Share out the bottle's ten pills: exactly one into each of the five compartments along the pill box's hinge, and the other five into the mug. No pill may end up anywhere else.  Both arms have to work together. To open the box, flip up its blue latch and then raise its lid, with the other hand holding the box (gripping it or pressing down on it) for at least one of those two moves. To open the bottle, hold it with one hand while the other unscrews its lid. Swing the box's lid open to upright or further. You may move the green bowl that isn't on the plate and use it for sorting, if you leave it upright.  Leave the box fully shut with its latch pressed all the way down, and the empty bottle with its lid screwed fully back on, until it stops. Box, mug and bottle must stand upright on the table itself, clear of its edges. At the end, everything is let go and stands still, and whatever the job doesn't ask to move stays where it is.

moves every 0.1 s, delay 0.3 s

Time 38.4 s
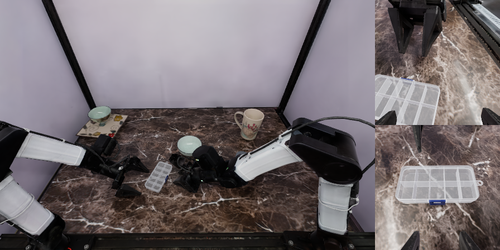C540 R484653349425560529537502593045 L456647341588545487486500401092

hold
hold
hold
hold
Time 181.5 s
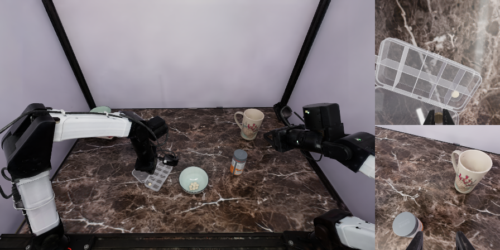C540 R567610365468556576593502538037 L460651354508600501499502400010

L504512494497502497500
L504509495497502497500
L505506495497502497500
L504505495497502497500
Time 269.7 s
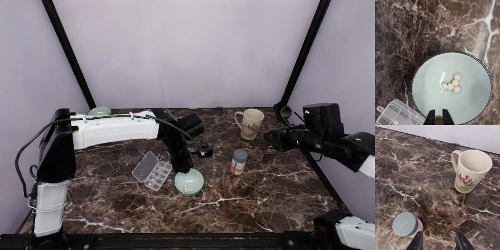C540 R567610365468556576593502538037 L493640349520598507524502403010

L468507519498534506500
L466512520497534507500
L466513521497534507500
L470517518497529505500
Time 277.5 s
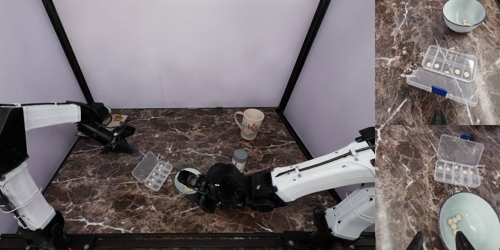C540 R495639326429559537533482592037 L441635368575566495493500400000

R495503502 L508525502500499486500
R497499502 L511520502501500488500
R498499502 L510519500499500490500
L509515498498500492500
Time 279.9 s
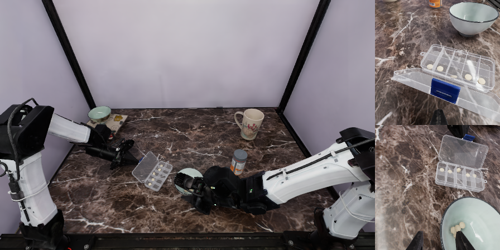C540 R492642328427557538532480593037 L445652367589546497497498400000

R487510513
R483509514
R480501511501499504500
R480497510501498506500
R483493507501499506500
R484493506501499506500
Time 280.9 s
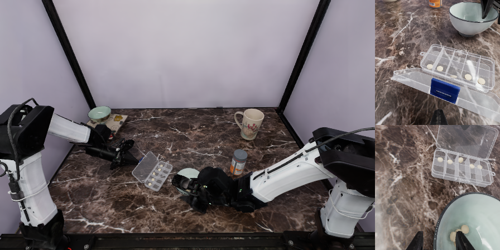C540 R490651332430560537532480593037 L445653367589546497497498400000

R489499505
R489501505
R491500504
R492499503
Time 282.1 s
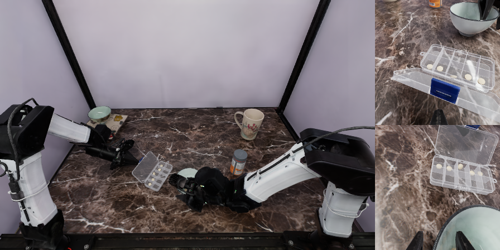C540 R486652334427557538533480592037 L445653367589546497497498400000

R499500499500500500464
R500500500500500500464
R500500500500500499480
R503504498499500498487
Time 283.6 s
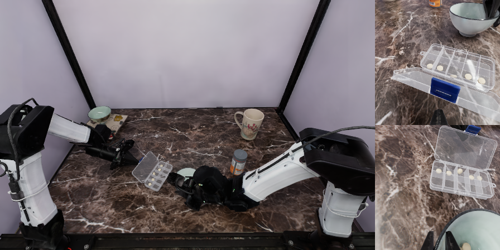C540 R485651335427556538533480592015 L445653367589546497497498400000

R501486499501500503490
R500470500502500507490
R499458500503500510490
R497447502504500513490
R497434508505503517490
R498424514506505519490
R511422524503510516490
R523425533500515512490
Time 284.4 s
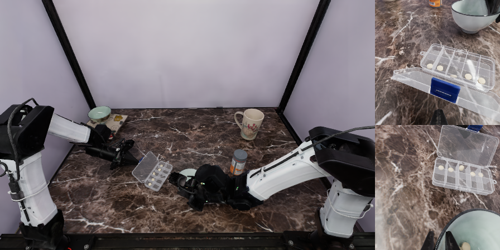C540 R487649333427558536531482593014 L445653367589546497497498400000

R532428540498519509490
R535428542497521507490
R536430543497521506490
R539433543497521505490
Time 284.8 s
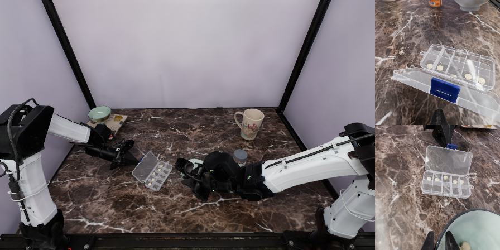C540 R493635337427555540539486591014 L445653367589546497497498400000

R539441541498519504490
R537447537499517504490
R531453531500514504490
R530455530501512505490
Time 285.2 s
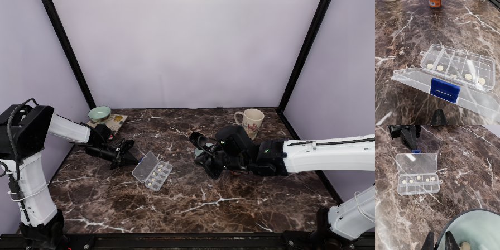C540 R504622349436560548556493583014 L445653367589546497497498400000

R529453531502510506490
R527452531504509507490
R527452532504508506490
R527454532505507506490
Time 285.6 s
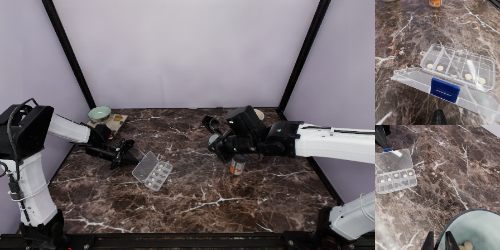C540 R516617357447567552567496574014 L445653367589546497497499400000

R525457531505506505490
R527461533506505504490
R527463534505505504490
R525465534506504503490
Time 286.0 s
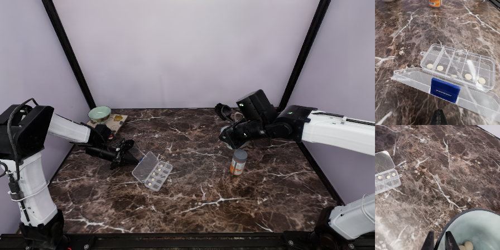C540 R527612366453571553575500566014 L445653367589546497497499400000

R525468536505505502490
R526471536505506501490
R525473535504506501490
R528475536504507501490
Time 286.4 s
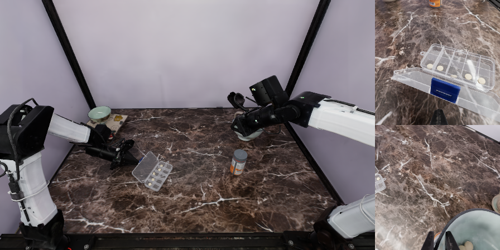C540 R538607374459573554581502559014 L445653367589546497497499400000

R530476537504508500490
R529478536504509500490
R530481537503510499490
R531484537502511499490
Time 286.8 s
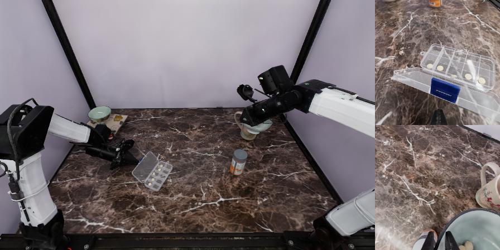C540 R548606382465577554586504551014 L445653367589546497497499400000

R531485537502511498490
R529486534502511498490
R525486530503510498490
R520485526504509499490
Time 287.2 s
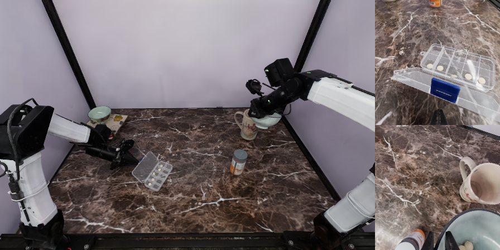C540 R558606391474581552592504540014 L445653367589546497497499400000

R518484524505508499490
R516483523506508499490
R513483521508506499490
R512483520508506498490
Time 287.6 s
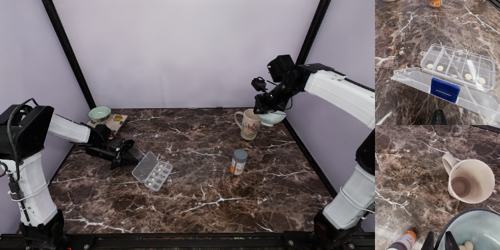C540 R565608396479585548595505532014 L445653367589546497497499400000

R512483520508505498490
R512482521508505498490
R513483522508506498490
R514483521508506498490
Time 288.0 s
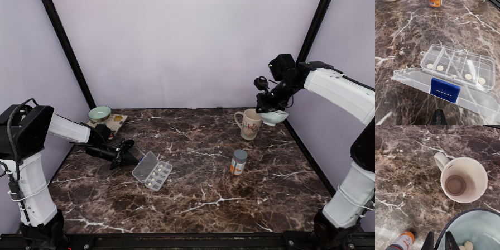C540 R567608398482586547596506527014 L445653367589546497497499400000

R511482519509505498490
R509482518509504498490
R507481516510503498490
R506481516510502498490
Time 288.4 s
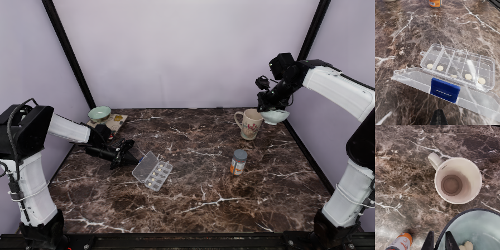C540 R569609400484587546597505524014 L445653367589546497497499400000

R506481516510502498490
R506481516510502498490
R505482515509502499490
R503486513508501499490
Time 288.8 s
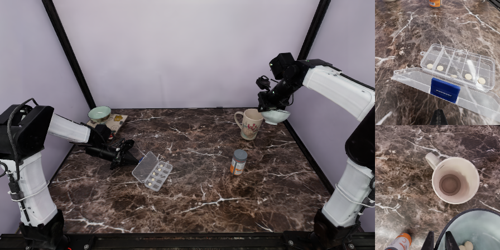C540 R570609400485588546597505523014 L445653367589546497497499400000

R501491510506501500490
R500495506504500500490
R499497502
hold
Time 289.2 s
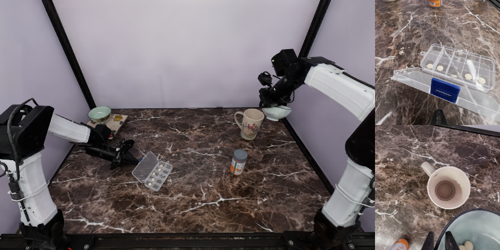C540 R572605403487585551598502521014 L445653367589546497497499400000

hold
R500500498
R499500498
R499500498
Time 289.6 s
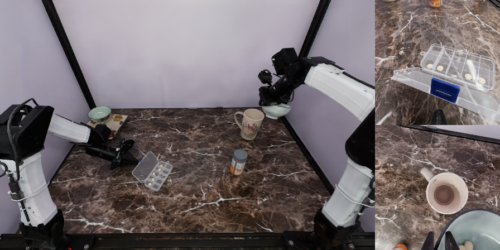C540 R572604405487583554598502521014 L445653367589546497497499400000

R500500498
R499501498
R499501498
R500501498
R500500498
R499501498
R500501498
R500501498
R500501498
R499500498
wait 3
R499487500504505505490
R498475502508510509490
R495472509510516514490
R492473519512519516490
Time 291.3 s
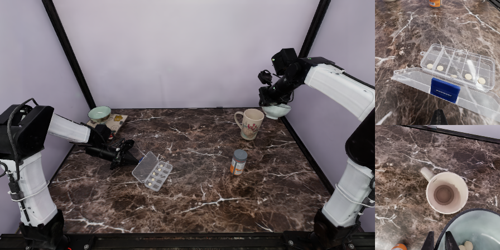C540 R572605405487584553598502521014 L445653367589546497497499400000

R490481529512521517490
R488487536511522517490
R485488542512523518490
R483489547512524518490
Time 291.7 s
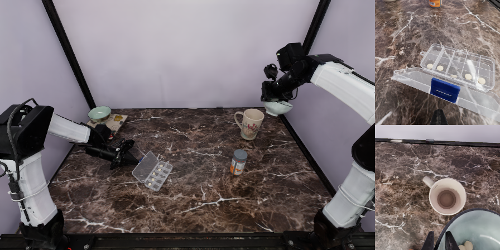C540 R572598405486578561599511510014 L445653367589546497497499400000

R483489553513524518490
R482486556515525518490
R484484554516525518490
R485485552516525518490
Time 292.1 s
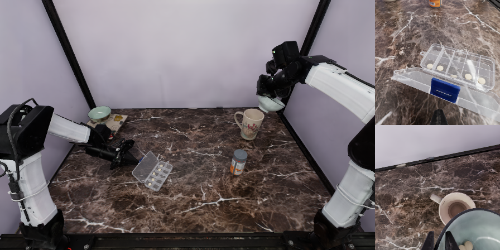C540 R568595413487571569596525492014 L445653367589546497497499400000

R487489547517525518490
R489493543517525518490
R493493533516522517490
R496493525515519515490
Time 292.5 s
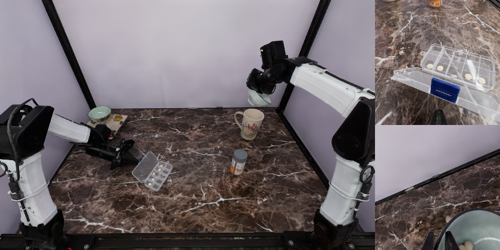C540 R563594424492563578589540477014 L445653367589546497497499400000

R499494518514516513490
R500496514513515512490
R501499512513515513490
R503498510515515515490
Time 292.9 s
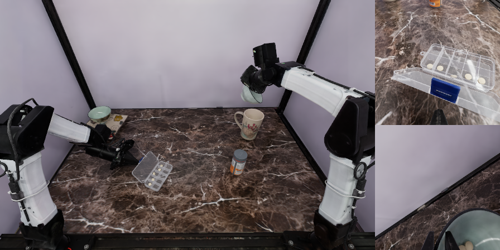C540 R561592431499553585577555467014 L445653367589546497497499400000

R505499509515513516490
R506496507515511515490
R505488508515509513490
R505480508515508511490
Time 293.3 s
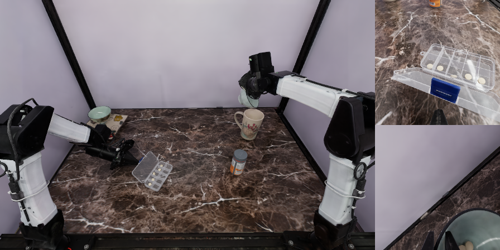C540 R562599432504549587568562462014 L445653367589546497497499400000

R506478508514507510490
R506480507513507509490
R507484506511507508490
R506487505511506508490
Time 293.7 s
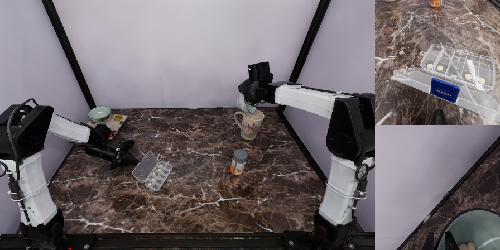C540 R563604433505546589561569461014 L445653367589546497497499400000

R506489505510506508490
R506487505510505507490
R506483506509505506490
R505480506509505505490
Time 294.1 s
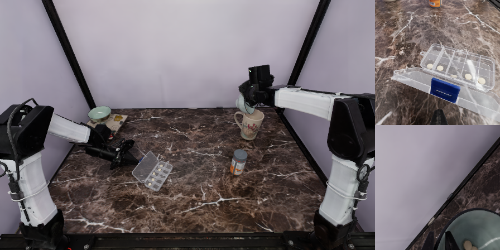C540 R563605433505543590556573462014 L445653367589546497497499400000

R505479506508504504490
R506480505508504504490
R506481505508504503490
R505482505507504503490
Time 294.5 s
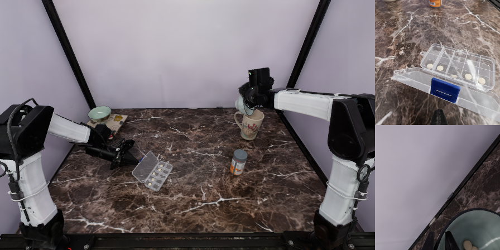C540 R563606433505542591554575463014 L445653367589546497497499400000

R504486503505503502490
R502493502503502501490
R501497501
hold
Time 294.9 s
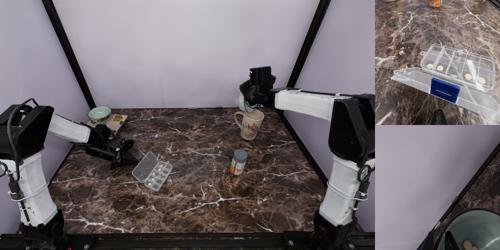C540 R564603434506537593552578465014 L445653367589546497497499400000

hold
hold
hold
R502495498502500502490
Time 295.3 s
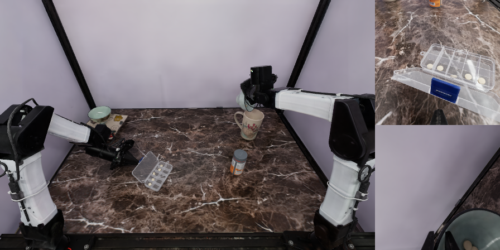C540 R565601434507535593550580466014 L445653367589546497497499400000

R504489495505501505490
R506489494506501507490
R506492494507501508490
R505497496506501508490
R503502498506501508490
R502505498505501508490
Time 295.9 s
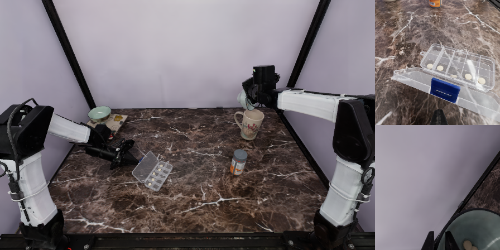C540 R566598433508531595547583469014 L445653367589546497497499400000

R501503497506500509490
R503501496506500509490
R503498496507500509490
R502497496508500509490
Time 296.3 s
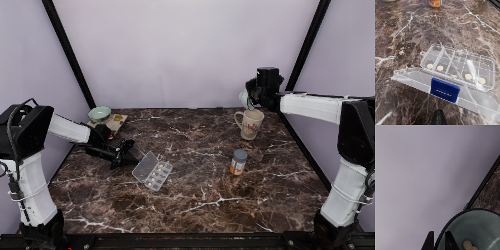C540 R569598432509527596540587472014 L445653367589546497497499400000

R501498497508499509490
R501500496508499509490
R502500497507499509490
R501499496508498509490
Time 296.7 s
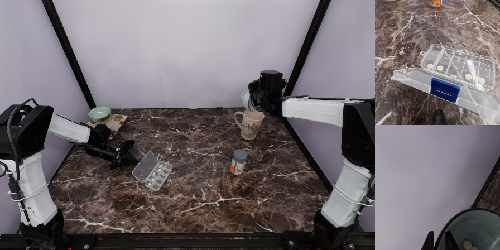C540 R571598430510522597533591476014 L445653367589546497497499400000

R500498496508498509490
R500498495508498509490
R500499495508497509490
R501499495508497509490
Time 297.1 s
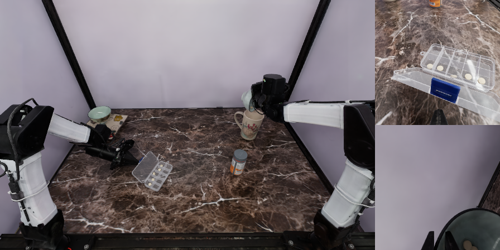C540 R573598429511517598526595481014 L445653367589546497497499400000

R501499495508497509490
R500501496508497508490
R499503496508497508490
R499504496507496508490
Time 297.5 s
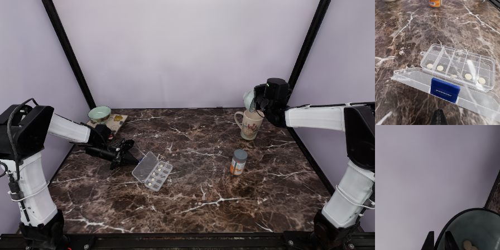C540 R576598427511511599519597487014 L445653367589546497497499400000

R499505496507496508490
R500504496507496508490
R499504495507496508490
R499503495508496509490
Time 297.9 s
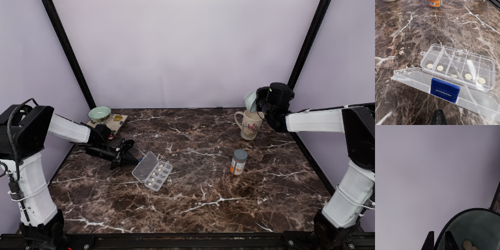C540 R578599426512506599512599493014 L445653367589546497497499400000

R499503495508495509490
R499502495508495509490
R499503495509495509490
R499504494509494509490
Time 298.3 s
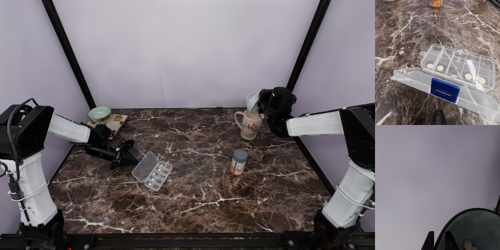C540 R580600424512501599505600499014 L445653367589546497497499400000

R499506494509494510490
R499509495509494510490
R499510496508494510490
R498513496508493509490
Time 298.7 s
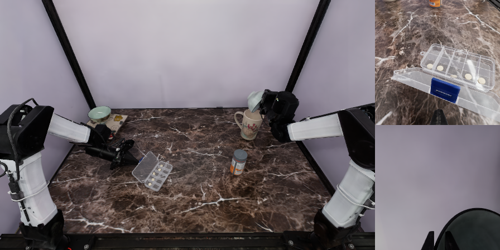C540 R582599422513493599497600507014 L445653367589546497497499400000

R499517497507493509490
R499519497506493509490
R498519497506493509490
R495516498504493506490
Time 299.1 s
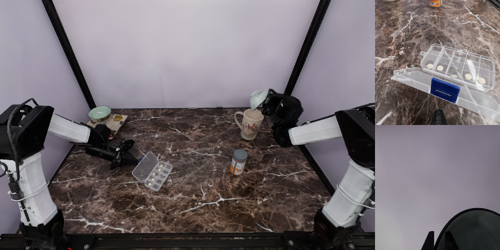C540 R585597419513484598488598518014 L445653367589546497497499400000

R493515500502494503490
R491515502500494501490
R491516503498494500490
R491519504497494500490
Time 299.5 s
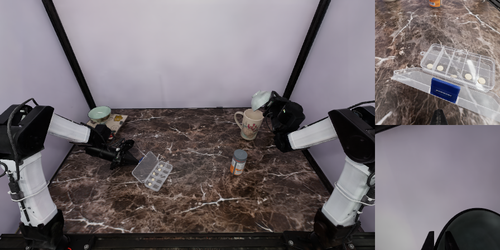C540 R587599418513478597480595525014 L445653367589546497497499400000

R491521504496495499490
R490506503495496497490
R490486502495498495490
R490471502494499492490
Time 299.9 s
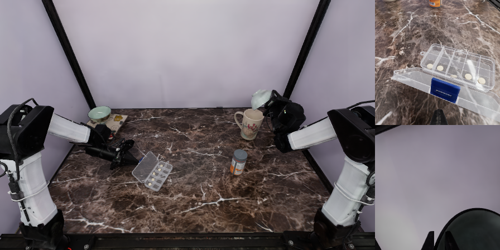C540 R587598418512476596478594526014 L445653367589546497497499400000

R490460503494499488490
R491457502494497483490
R489466501491494479490
R490481499488491476490
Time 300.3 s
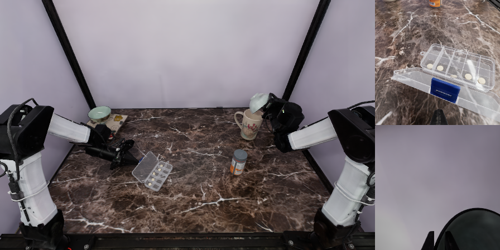C540 R586600418510483598481596519014 L445653367589546497497499400000

R490489499486489474490
R493490498486489473490
R493488496488488473490
R492486494489487473490
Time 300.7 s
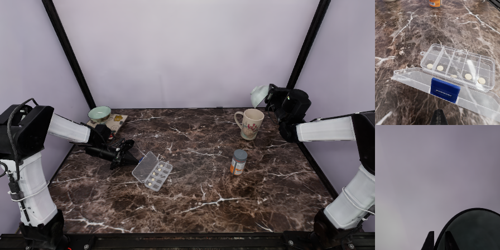C540 R583591419501487599495599513014 L445653367589546497497499400000

R491486492490486473490
R492487492490487473490
R493488491490487473490
R493489489490486473490
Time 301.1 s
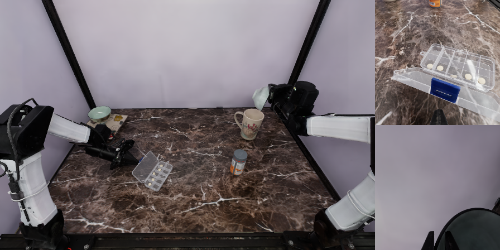C540 R582591418489501599517599501014 L445653367589546497497499400000

R494490488490486473490
R494494487489486472490
R493498487488486472490
R493503486488486472490
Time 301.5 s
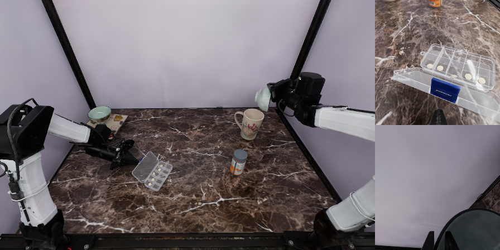C540 R580590418479515597538592495014 L445653367589546497497499400000

R495508485487486473490
R496512485487486473490
R497515486487486473490
R497516487486486473490
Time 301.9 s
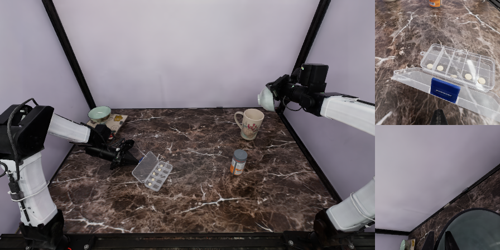C540 R578589416472529591559580492014 L445653367589546497497499400000

R497518487486486473490
R497518486486485472490
R497518485486485472490
R499518485486485472490
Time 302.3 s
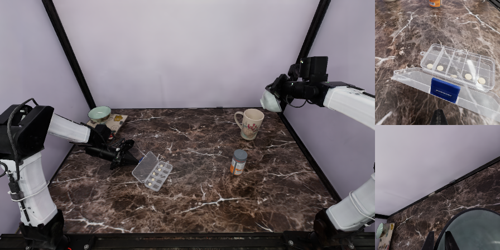C540 R578591414470544585576565493013 L445653367589546497497499400000

R498519485486485472490
R497519484485485472490
R498519483485486472490
R499515484488489477490
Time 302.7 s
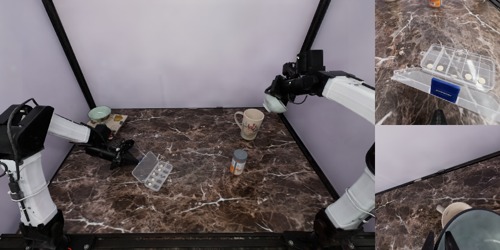C540 R577595413471558576589546498013 L445653367589546497497499400000

R501514483489490478490
R502513483489490479490
R502511486490491480490
R501511487489490479490
